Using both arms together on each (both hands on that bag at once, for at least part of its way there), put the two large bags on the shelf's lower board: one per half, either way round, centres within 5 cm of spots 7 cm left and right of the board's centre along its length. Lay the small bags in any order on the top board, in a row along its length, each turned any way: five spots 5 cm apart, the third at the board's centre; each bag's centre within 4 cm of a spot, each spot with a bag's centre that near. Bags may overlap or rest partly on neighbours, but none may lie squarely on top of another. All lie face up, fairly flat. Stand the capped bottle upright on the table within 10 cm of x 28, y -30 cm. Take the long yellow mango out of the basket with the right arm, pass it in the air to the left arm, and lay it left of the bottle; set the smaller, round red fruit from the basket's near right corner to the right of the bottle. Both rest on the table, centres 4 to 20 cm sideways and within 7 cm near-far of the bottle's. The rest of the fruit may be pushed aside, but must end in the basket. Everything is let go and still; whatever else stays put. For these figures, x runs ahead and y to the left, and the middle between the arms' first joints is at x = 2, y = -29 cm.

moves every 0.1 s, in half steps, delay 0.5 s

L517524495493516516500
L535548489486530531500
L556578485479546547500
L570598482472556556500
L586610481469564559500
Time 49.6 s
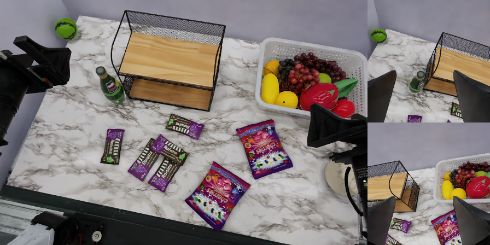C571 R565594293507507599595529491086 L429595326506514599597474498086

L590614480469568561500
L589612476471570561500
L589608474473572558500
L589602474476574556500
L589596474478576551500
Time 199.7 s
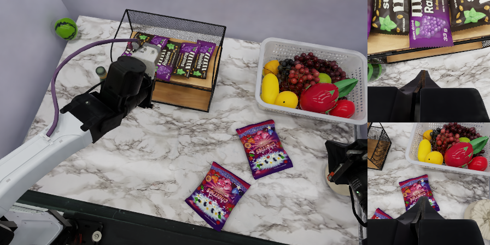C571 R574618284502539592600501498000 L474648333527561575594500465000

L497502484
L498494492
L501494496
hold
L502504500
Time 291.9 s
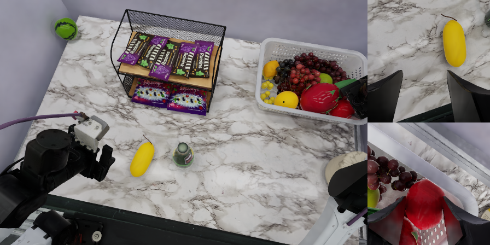C571 R630672328547586520539501408053 L443656288536571561586500449066

R496506493
R497506495
R497506495
R497506495
R497506495
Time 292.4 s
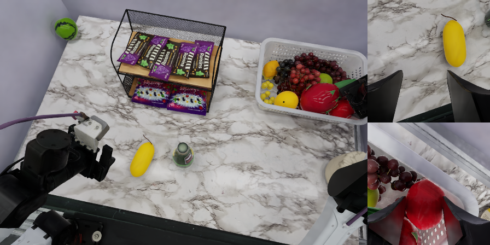C571 R630672328548586520539500408053 L443656288536571561586500449066

R497506495
R499504496
R499504496
R499504496
R497504496
R499504496
R497504496
R497504496
R499504496
R499504496
R499504496
R497490495500500500490
R496476493
R496462493504500497490
R496446493
R500432498509500494490
R503416504513500493490
R518392527527502484490
R530370549542504475490
R528354548553504467490
R523336546564506461490
R512322538569504458490
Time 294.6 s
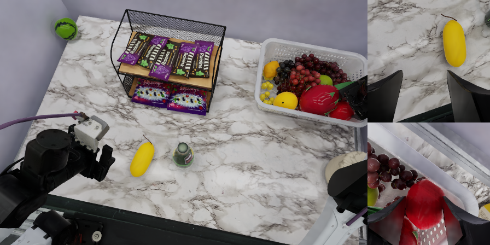C571 R629671326546587518540497408053 L443656288536571561586500449066

R507310544576504452490
R502334542571502457490
R500362539562502465490
R509392545552502473490
R516416548543504481490
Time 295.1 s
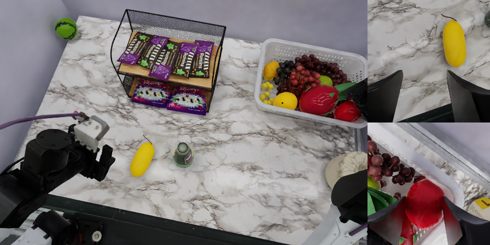C571 R629662323552583522540499408053 L443656288536571561586500449066

R518428549538504484490
R515434544534504487490
R512436542535502489490
R512438542535502489490
R510440541533502489490
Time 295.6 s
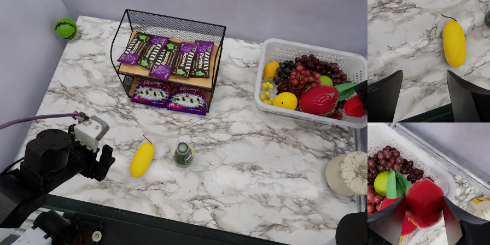C571 R626646321563568537542510410053 L443656288536571561586500449066

R509446535529502490490
R507452527523502493490
R508466519517502495490
R507480513512502498490
R506490509506500499490
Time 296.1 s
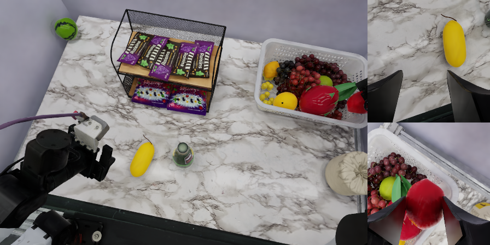C571 R627644323566565539542512410053 L443656288536571561586500449066

R505498503
hold
hold
hold
R467510488498484509490
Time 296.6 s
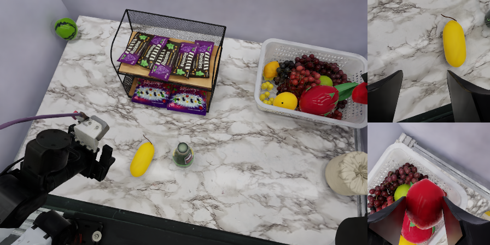C571 R628638327568558545542521411053 L443656288536571561586500449066

R431516479496470519490
R389522457493456528490
R364518441492448530490
R346524433490444533490
R338532434489440535490
R337546441487440535490
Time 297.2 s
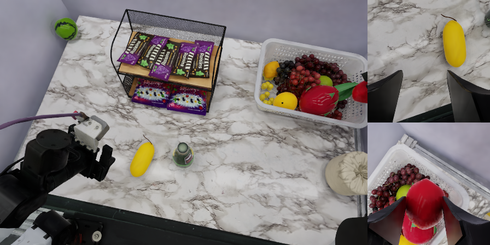C571 R627638326567558547543522412053 L443656288536571561586500449066

R340560442483440536490
R338570444483440536490
R337570447483440536490
R337570449485440536490
R337568451487442535490
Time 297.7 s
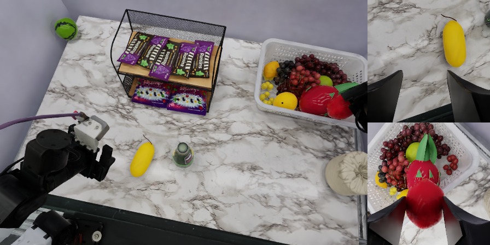C571 R605637315543566562560531426053 L443656288536571561586500449066

R337570451487442535490
R338568455489442535490
R341562460492442534490
R344558462495444536490
R346556461494444534490
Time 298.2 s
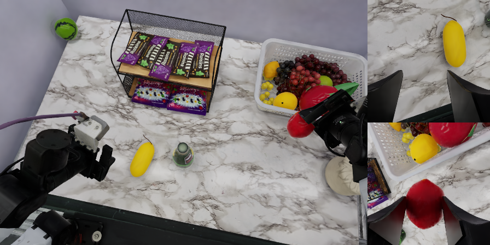C571 R578645306510574567574540445053 L443656288536571561586500449066

R348554463494446534490
R363558466496450529490
R377568467493456528490
R413580474490468520490
R441586479489478516490
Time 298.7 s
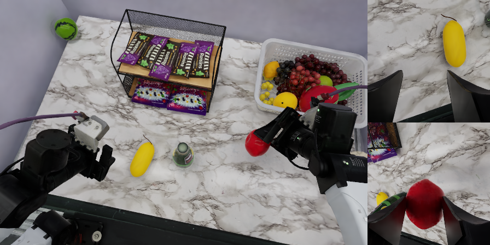C571 R550656298476576560579551467053 L443656288536571561586500449066

R466584482490486512490
R476582480490490510490
R480570482489492508490
R480558483489492508490
R482552481489492508490
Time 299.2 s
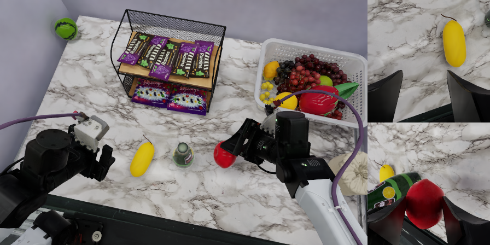C571 R529666293453572550579560487053 L443656288536571561586500449066

R481552475487492509490
R482548471485492507490
R482540473485492507490
R483530475487492507526
R483526475487494507526
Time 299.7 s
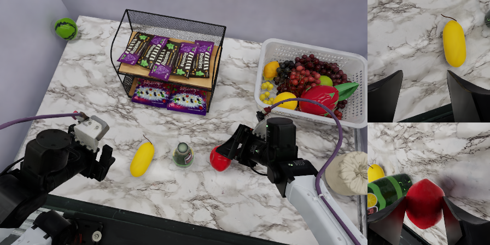C571 R528676293451572549578561488053 L443656288536571561586500449066

R483528475487494507522
R484528473485492507500
R487526474487494507500
R492520479489496504500
R495508487495498503500
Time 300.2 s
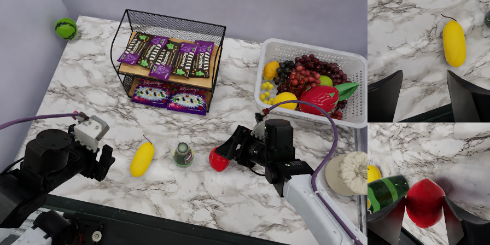C571 R528679293451572549578561488065 L443656288536571561586500449066

R497500495
hold
hold
hold
hold
